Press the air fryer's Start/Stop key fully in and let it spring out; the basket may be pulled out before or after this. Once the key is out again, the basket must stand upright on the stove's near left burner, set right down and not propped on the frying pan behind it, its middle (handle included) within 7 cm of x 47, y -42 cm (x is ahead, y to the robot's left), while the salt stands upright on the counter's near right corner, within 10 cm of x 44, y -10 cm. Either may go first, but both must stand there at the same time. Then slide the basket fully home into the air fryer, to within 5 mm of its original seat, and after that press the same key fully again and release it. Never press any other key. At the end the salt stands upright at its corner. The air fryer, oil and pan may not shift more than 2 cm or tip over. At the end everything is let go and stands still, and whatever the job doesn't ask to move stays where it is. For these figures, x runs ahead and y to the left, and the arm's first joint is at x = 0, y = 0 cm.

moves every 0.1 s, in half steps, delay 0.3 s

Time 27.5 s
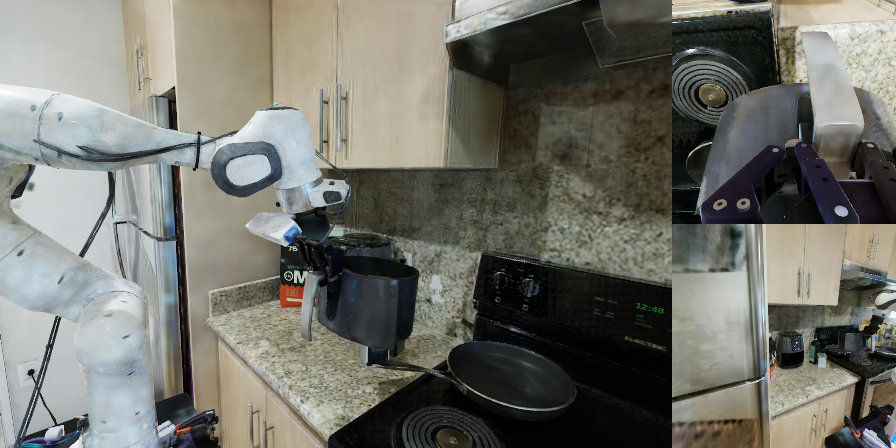C509 R502559412524595521441497580030e368501374

R559474450504494485490
R565478443505494483490
R555474457507494483490
R558478456506494485490
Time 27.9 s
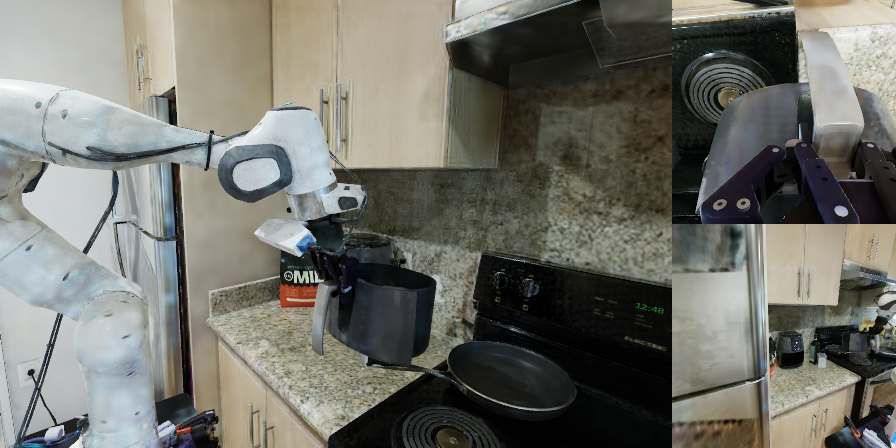C509 R509561402524595520441497581030e373499375

R560480456506494485490
R565484452507494483490
R558478470507494483490
R560482471509494484490
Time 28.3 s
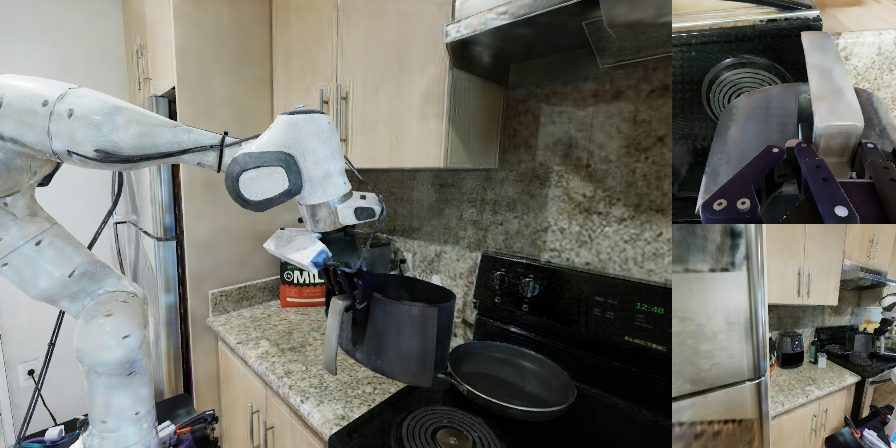C509 R514565391524595520441498581030e378497376

R562486471509494484490
R568492465511494484490
R557484480511494484490
R557494482511494484490
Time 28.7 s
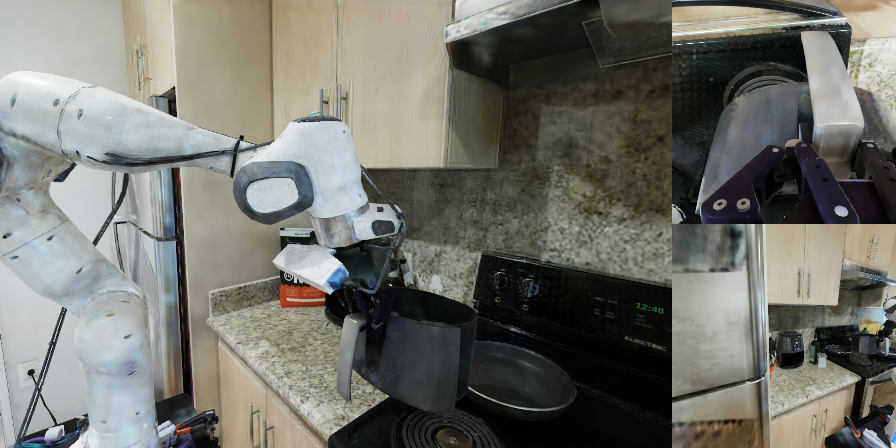C509 R520569381525595518442500581030e385495377

R558502485511494484490
R557504491511494484490
R554520494511494484490
R550532499511496484490
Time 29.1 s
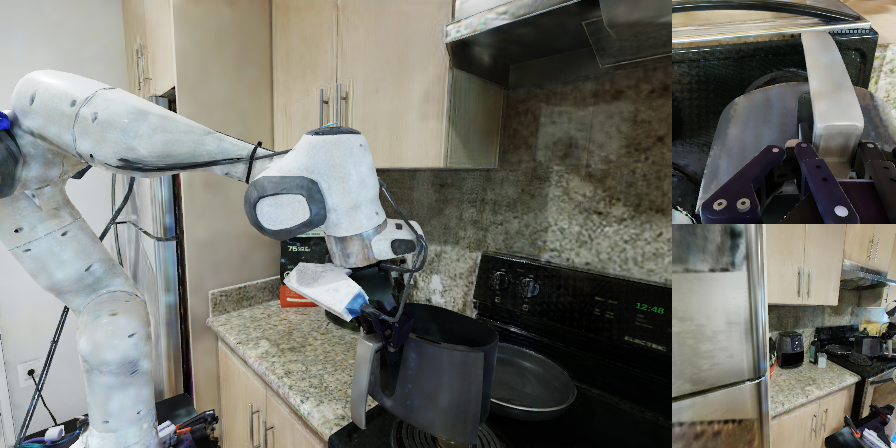C509 R525574373524595518442500581030e392494378

R542540512511496484490
R534546520511496484490
R527548528511496484490
R522548533512496485490
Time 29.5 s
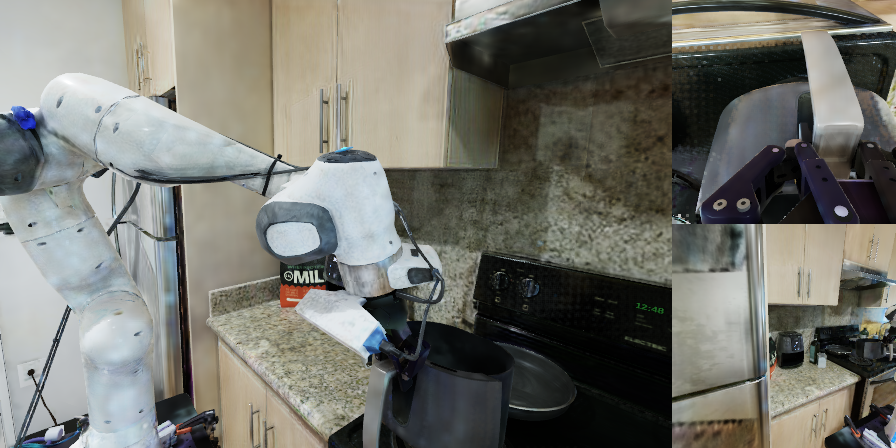C509 R529582368524595518441500581030e398493379

R520528532512496485490
R518520532512496485490
R519514530513496483490
R519502530515498483490
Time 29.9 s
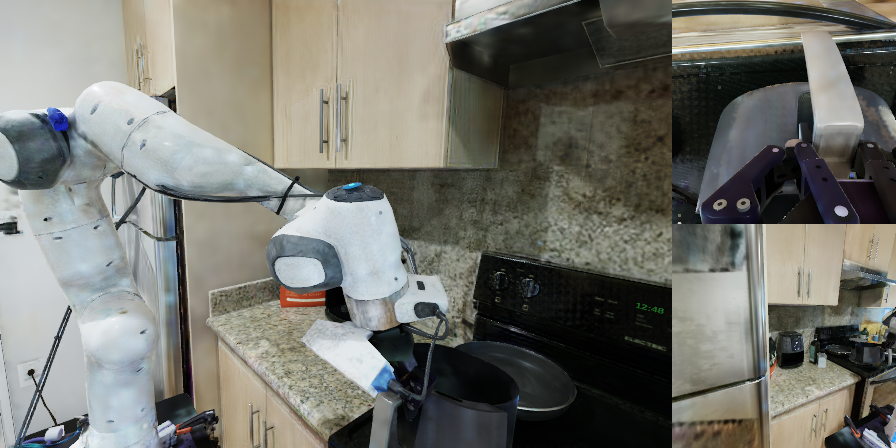C509 R531594368524596517441500581030e405492382

R517500530515498483490
R513502528512498485490
R511506528512498487490
R509510527510498486490
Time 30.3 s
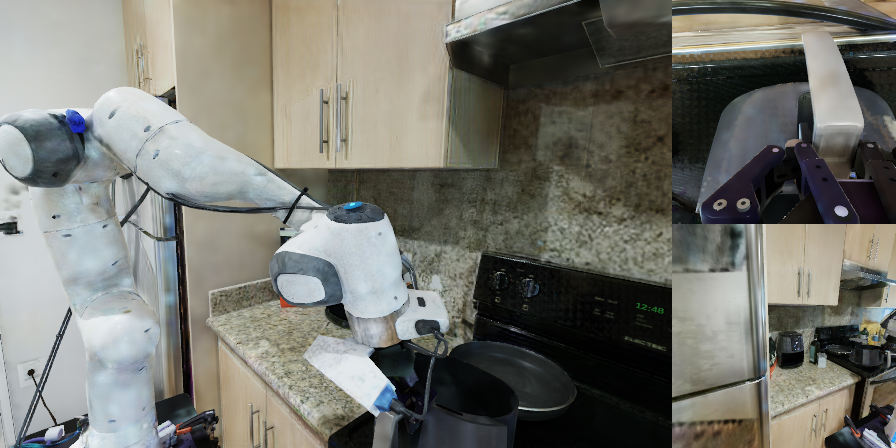C509 R532598368525595518441500581030e408492384

R509514527509496488490
R507518527509496490490
R505516526509498490490
R503518528508498492490
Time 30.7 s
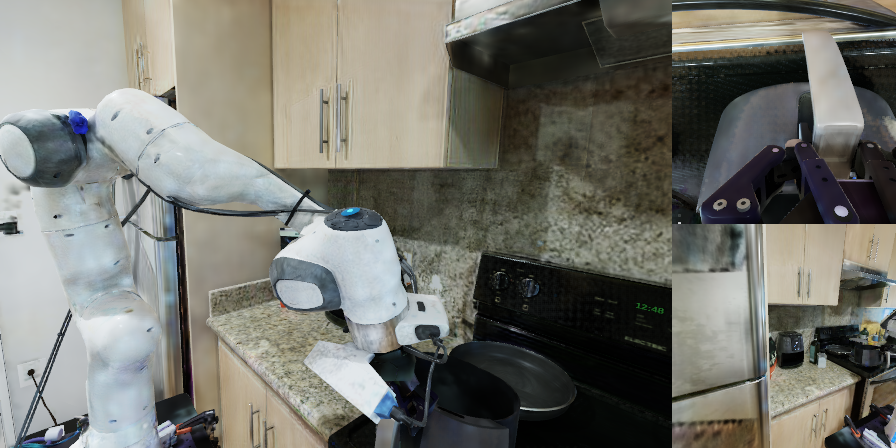C509 R533599368527594519441500581030e409492384

R503522528507498491490
R501520527507498491490
R501518525507498491490
R499514525506498493490
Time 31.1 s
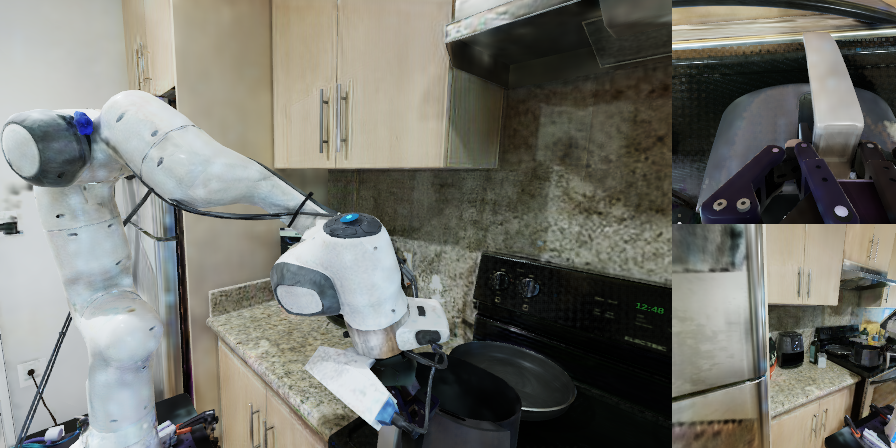C509 R533600368528594520441500580030e410492385

R499510525506496493490
R499510525508496494490
R499508525508496494490
R498506522506498493490
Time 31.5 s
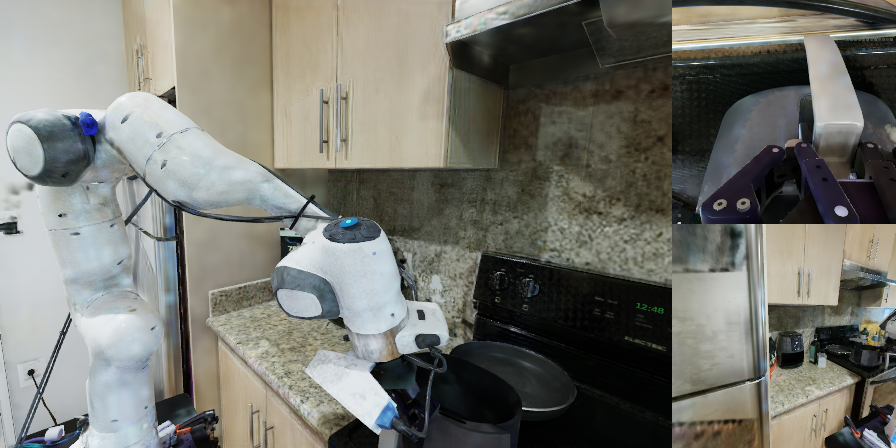C509 R533601368528594520441501581030e411492385

R497504518505498495490
R498500514
R496500513
R495500511
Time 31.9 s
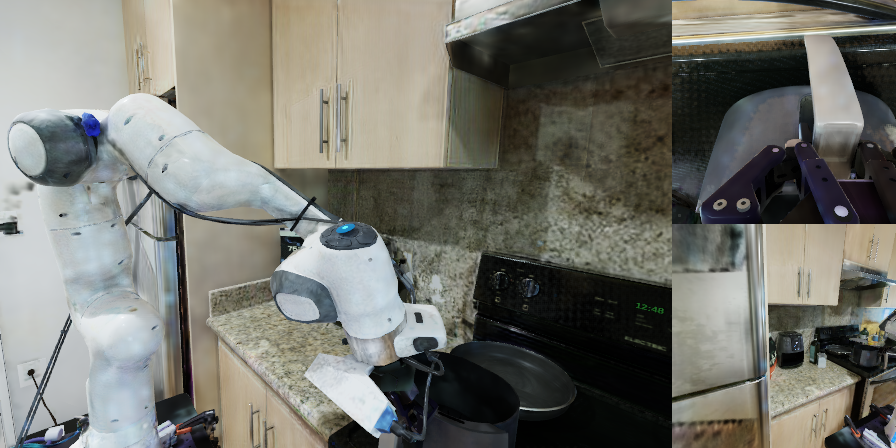C509 R534602370530593521440501580030e411492385

R495500511
R495500509
R496500507
R497500503
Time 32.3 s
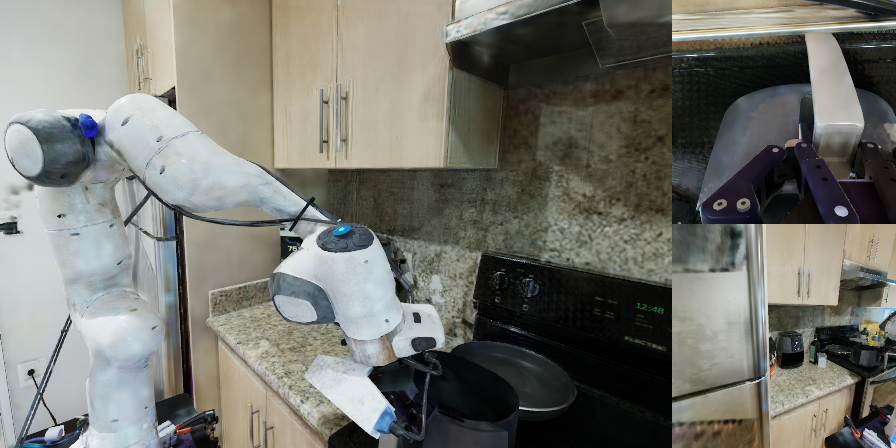C509 R534602371531592523440501580030e410492384

hold
hold
hold
R498500499499500502540
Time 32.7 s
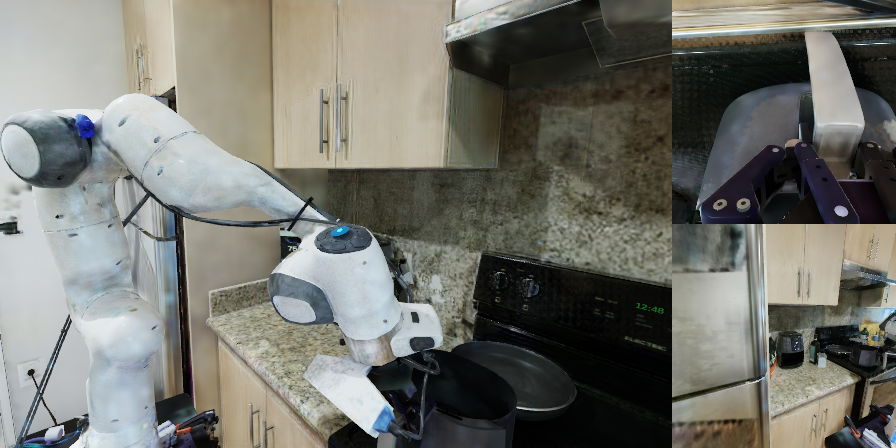C509 R534602372531592523440500580030e410492384

R498500499499500502540
R498500499499500502540
R497502495499500502538
R496504493499502502528
R496504491499502502519
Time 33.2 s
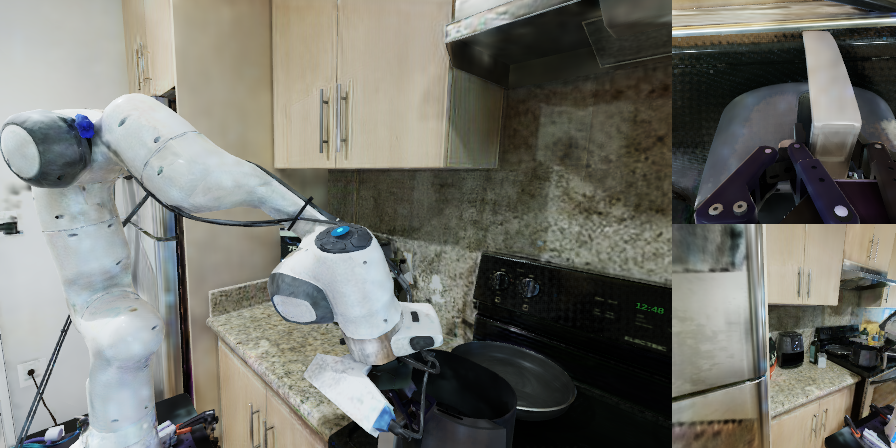C509 R534602373531592524439500579049e410492384

R496504491498502501509
R496504491
R496504491
R496504493
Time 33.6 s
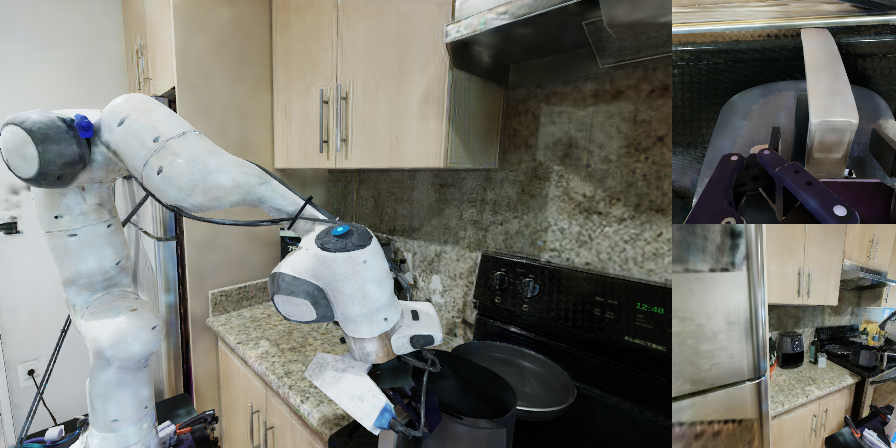C509 R534602373531592524439500579077e410492384

R497504495
R497504497
R499504498
hold
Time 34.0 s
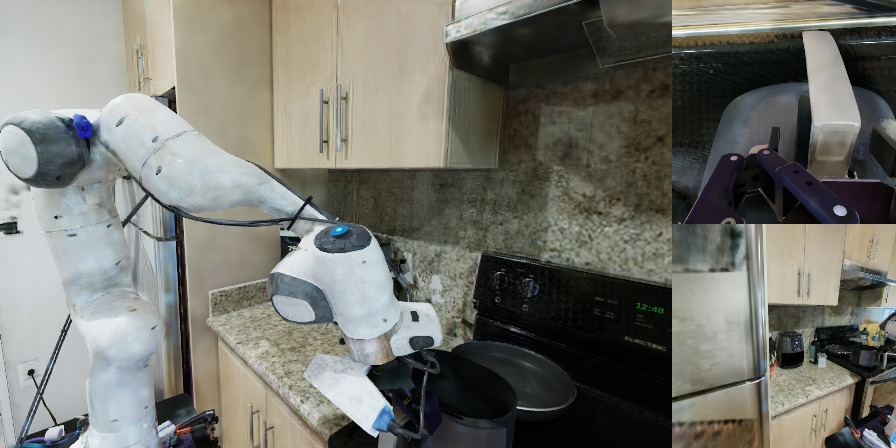C509 R534602372531592524440500580077e409492384

R491476493497500503500
R485450488
R475412491498502506500
R470380496501502504500
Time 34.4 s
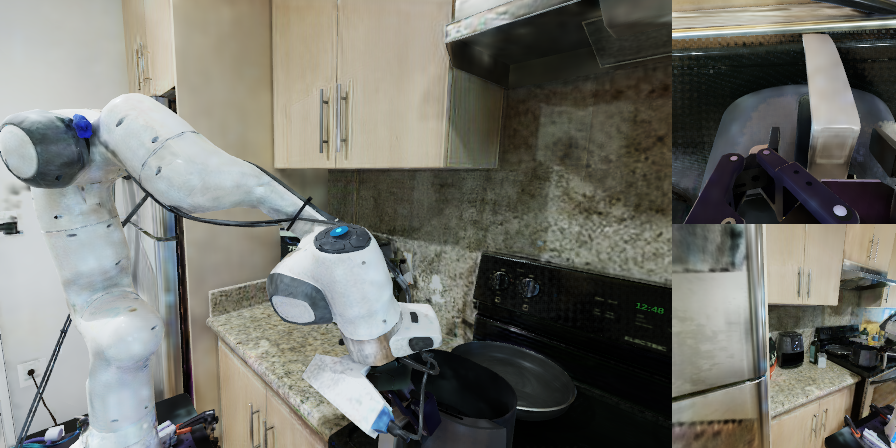C509 R533602371530593523439500580077e408492383

R474388528
R477410560
R479440585
R485468570
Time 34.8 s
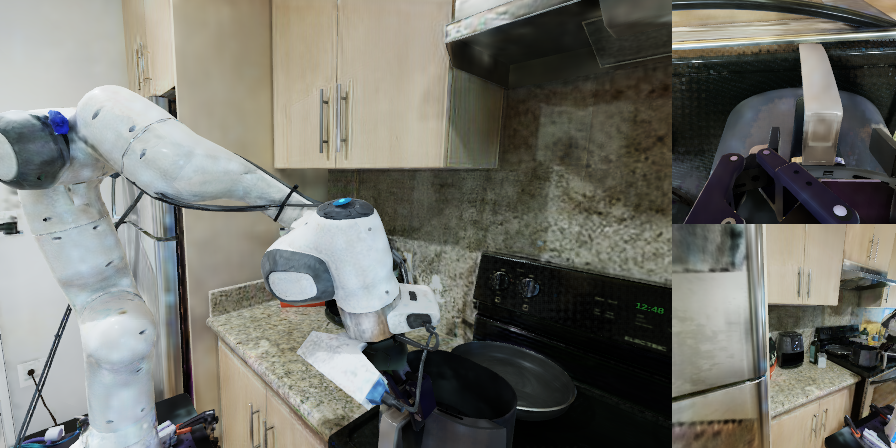C509 R529591370526595519440500580077e402492381

R484484574
R485490577
R484490589
R488490573
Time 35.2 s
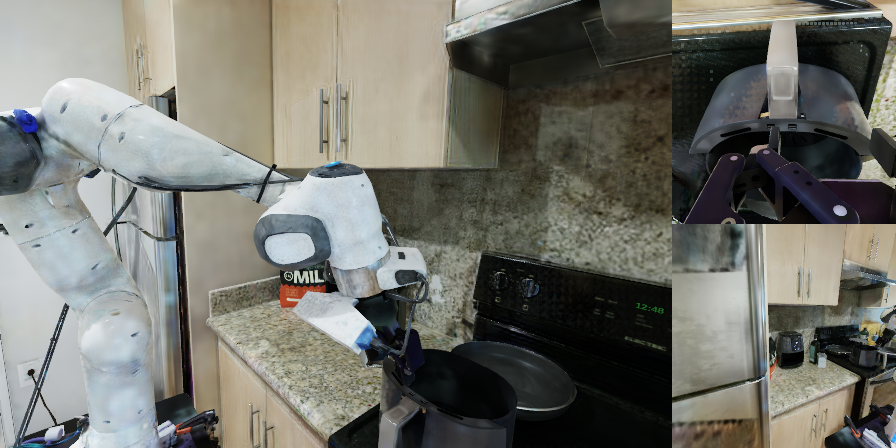C509 R528583381527594520440500580077e394493379

R489488576
R491488578
R492488591
R494490575
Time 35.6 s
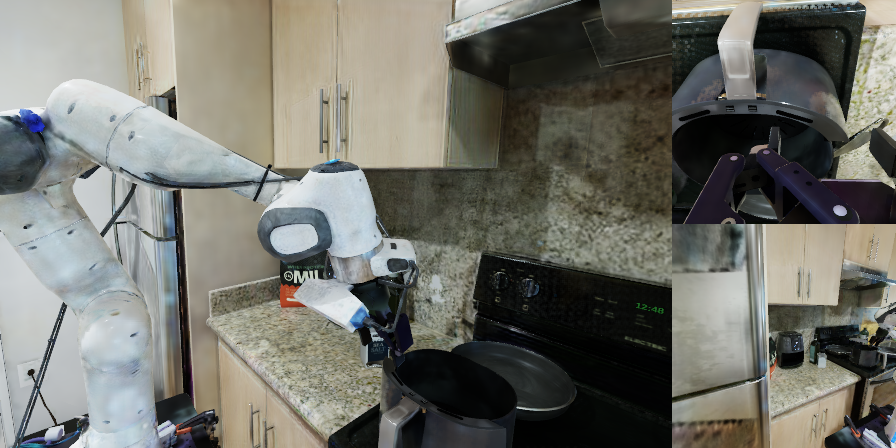C509 R526583393526595520440499580077e393493380

R497492578
R501494581502500494500
R501494594502500494500
R503494580504500495500
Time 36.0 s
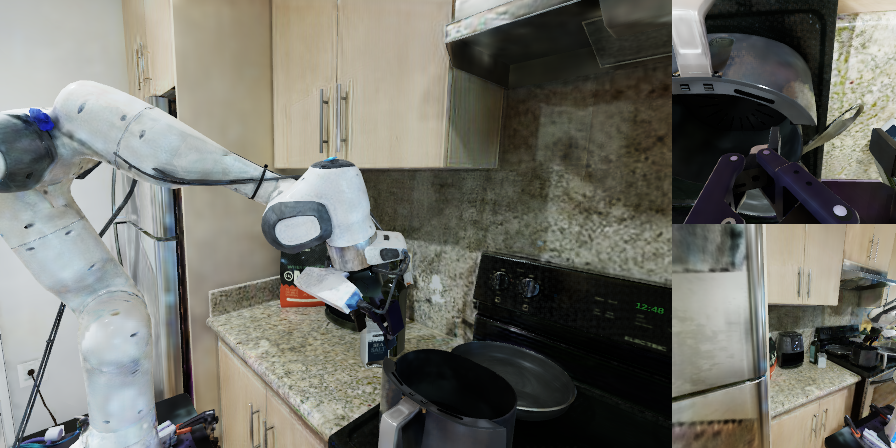C509 R524581404525595520440499580077e392492382

R506496585504500495500
R510500586504500495500
R510502598
R511504582
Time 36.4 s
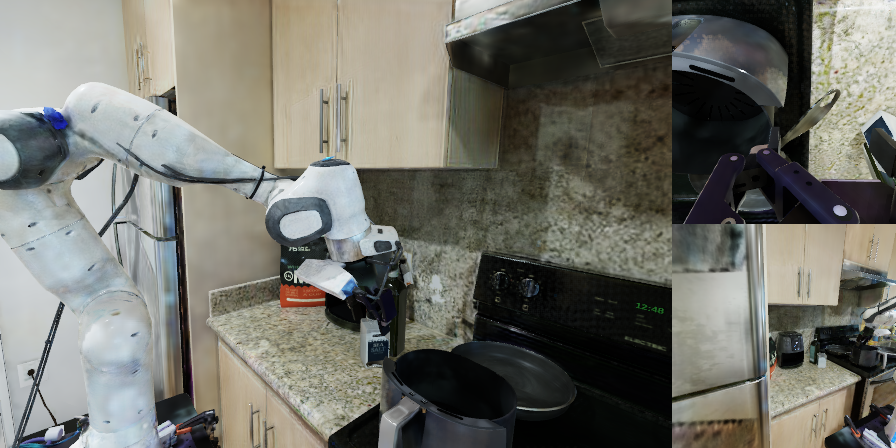C509 R524581414525595519440500580077e392492383

R513506587
R517508590
R518506600
R518504584
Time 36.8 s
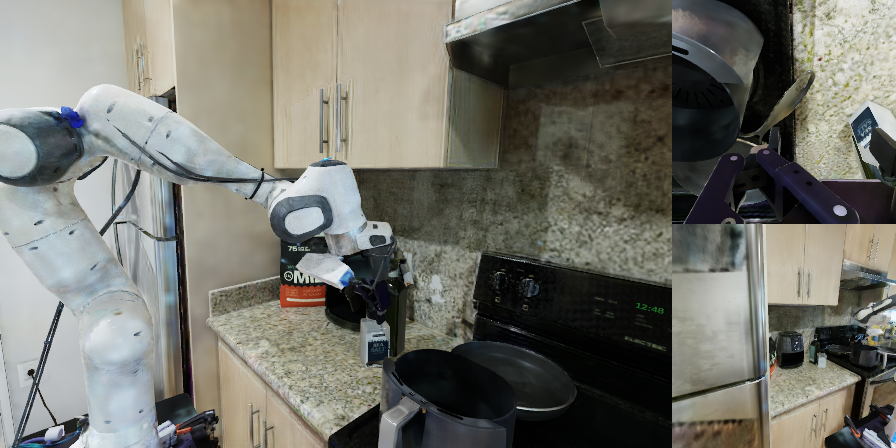C509 R523581427526595519440500580077e394491385

R523504589
R526504592505500497500
R529504605507500498500
R527502590507500498500
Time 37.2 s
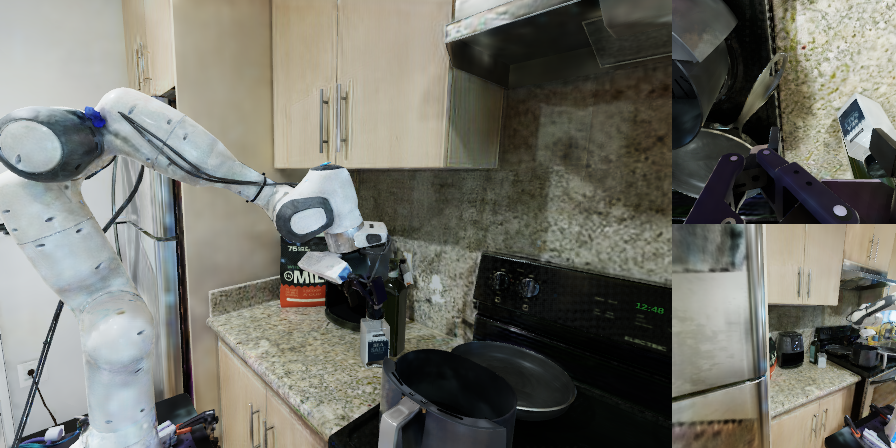C509 R523583438526595518440501580077e398491389

R528504593
R529504597
R530506608
R526504592
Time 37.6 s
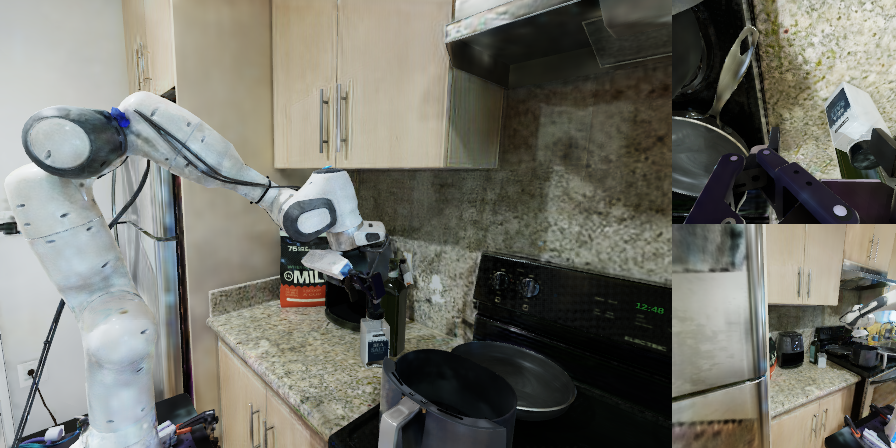C509 R524584450526595519439501579077e402490393

R528506595
R529504591
R529502591
R528502587
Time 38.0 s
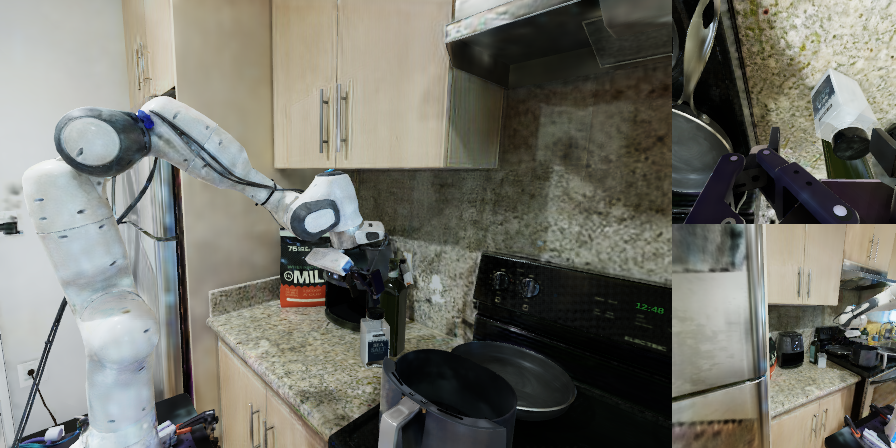C509 R525586461527595519439501579077e407490399

R526500571
R524500563
R522498556
R519496551506500500500
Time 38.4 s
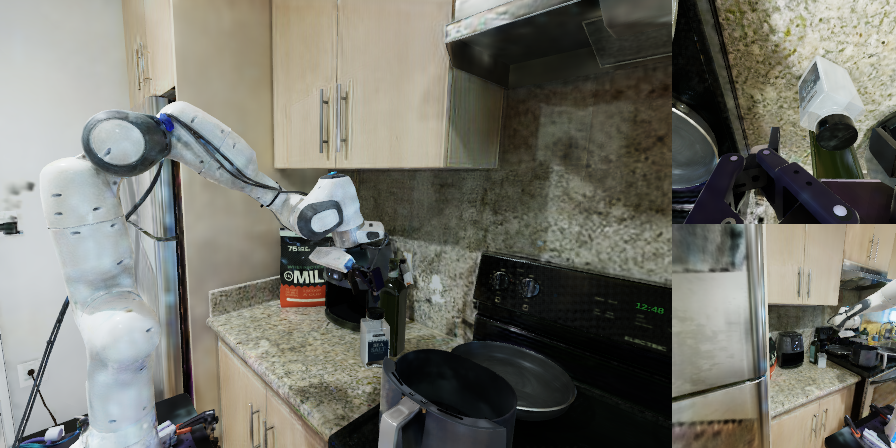C509 R527587471527595518439502579077e411490404

R518494548506500500500
R516494546506500500500
R515494544506502500500
R513496543506502500500
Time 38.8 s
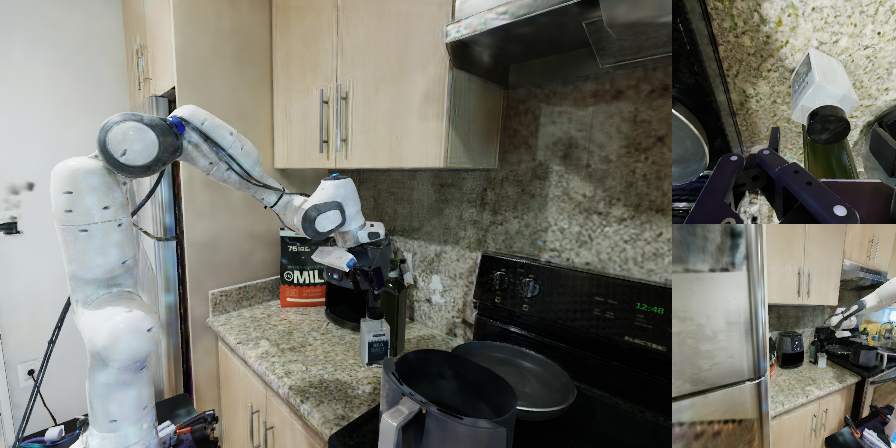C509 R528588476526595518439502579077e413491407

R513496543
R511494536
R512494530
R512492526507500498500
